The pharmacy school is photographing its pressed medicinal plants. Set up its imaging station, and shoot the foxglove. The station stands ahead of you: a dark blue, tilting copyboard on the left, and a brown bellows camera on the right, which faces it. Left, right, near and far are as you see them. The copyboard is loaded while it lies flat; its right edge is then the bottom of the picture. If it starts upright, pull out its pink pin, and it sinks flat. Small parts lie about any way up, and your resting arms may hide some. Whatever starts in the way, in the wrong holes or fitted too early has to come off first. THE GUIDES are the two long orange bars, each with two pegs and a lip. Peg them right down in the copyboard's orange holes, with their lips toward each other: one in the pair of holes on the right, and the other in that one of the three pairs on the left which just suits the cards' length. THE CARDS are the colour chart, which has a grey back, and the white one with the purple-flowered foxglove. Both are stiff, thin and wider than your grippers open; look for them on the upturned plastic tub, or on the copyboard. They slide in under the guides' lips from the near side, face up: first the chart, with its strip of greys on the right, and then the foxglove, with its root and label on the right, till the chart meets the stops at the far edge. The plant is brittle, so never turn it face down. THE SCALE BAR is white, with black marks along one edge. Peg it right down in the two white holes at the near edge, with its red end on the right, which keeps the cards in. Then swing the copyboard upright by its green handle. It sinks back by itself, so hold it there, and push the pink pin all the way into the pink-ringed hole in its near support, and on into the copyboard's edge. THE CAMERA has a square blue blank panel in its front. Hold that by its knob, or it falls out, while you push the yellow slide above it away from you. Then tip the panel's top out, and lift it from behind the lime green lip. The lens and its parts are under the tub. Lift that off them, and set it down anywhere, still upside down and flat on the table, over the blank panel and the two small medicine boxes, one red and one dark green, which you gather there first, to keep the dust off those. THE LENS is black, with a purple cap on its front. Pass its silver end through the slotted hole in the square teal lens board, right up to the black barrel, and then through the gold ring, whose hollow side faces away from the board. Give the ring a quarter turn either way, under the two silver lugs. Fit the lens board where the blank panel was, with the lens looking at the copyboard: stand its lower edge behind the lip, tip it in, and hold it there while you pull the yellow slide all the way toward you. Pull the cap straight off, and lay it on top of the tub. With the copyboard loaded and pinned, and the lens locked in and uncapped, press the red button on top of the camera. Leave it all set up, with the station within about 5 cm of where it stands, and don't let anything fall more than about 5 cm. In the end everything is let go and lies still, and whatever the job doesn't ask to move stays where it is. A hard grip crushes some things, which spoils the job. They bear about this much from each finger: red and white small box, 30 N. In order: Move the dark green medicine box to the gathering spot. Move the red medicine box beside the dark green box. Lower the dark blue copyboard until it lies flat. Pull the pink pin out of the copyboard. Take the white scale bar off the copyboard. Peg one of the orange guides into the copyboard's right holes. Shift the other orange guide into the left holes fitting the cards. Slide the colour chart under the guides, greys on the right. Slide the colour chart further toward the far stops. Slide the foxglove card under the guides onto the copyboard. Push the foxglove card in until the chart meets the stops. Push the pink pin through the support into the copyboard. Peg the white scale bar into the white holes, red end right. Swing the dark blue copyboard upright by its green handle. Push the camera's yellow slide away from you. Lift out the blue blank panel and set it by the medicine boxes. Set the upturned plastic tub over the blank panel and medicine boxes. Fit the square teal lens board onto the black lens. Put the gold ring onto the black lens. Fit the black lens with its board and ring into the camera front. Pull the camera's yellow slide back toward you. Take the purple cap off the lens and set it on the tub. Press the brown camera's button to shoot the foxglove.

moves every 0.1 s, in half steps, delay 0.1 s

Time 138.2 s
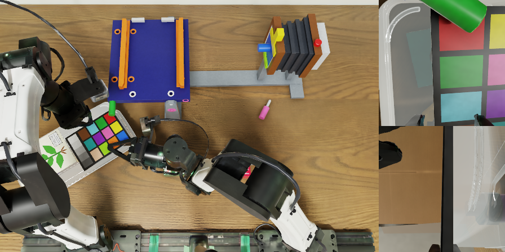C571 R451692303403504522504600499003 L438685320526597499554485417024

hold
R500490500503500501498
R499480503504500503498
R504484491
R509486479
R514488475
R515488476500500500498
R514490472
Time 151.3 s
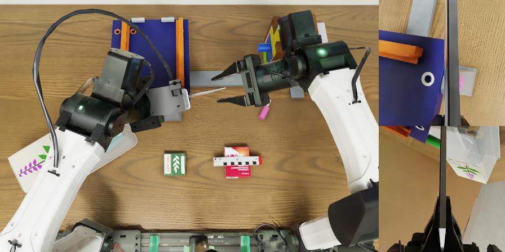C571 R517651321415553502521537410042 L488660321542580543521538410003

R517484502
R517484502
R517486502
R513488502
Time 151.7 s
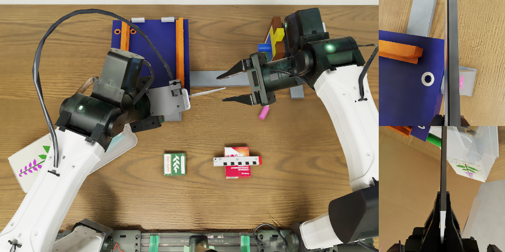C571 R520649321415553502521538410042 L488660321542580543521538410003

R508490502
R504492503
R503494501
R503494501
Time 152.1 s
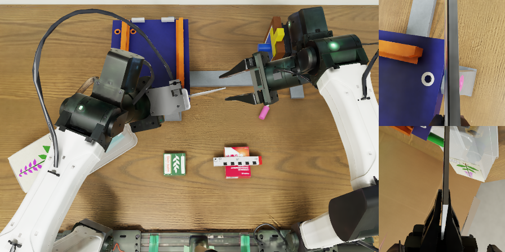C571 R520648322415553502522539410042 L488660321542580543521538410003

R503494501
R503496501
hold
hold
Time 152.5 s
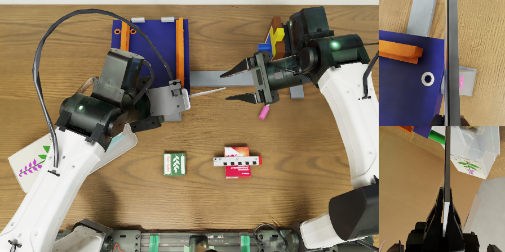C571 R521648322414551502521538410042 L488660321542580543521538410003

hold
hold
hold
R507502501511510499500
R516504500524520498500
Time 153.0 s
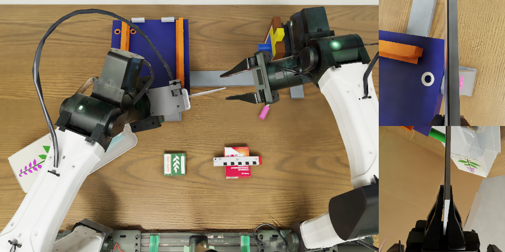C571 R521648322414550503520540411042 L488660321542580543521538410003

R526508489526528498500
R532506479523534497500
R532510483520538496500 L509494504489496492498
R534520487518540495500 L518488508477490483498
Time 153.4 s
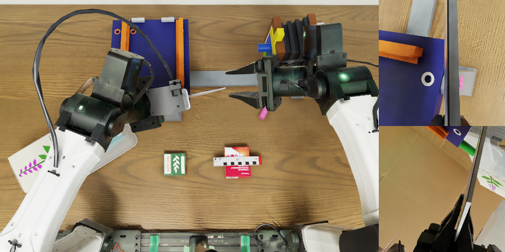C571 R523647323414545523510560421042 L488660320542580542521537409003

R533524489516540496500 L529480516470486473498
R534526491519540497500 L536470521469482467498
R536526495521540498500 L535466520467480463498
R537526496521542498500 L535466520464478462498
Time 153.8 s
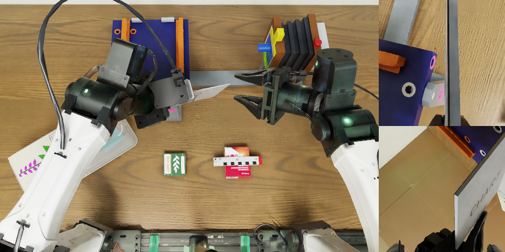C571 R527647322420539545498574433042 L492660321548582531528520406003

R537526496521542498500 L535466520464478462498
R535526497522542499500 L536466521461480462498
R536526499525542500500 L537466519461480462498
R533526498523542501500 L538466520461480462498
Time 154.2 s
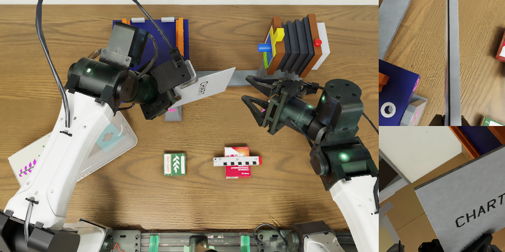C571 R532648321429528565487585449042 L497658323558579521538496408003

R536528499523542501500 L536466517461480462498
R538526500525542500500 L535464520460480463498
R541526501527542499500 L534466518460480463498
R541524501528544501500 L537466519460480463498
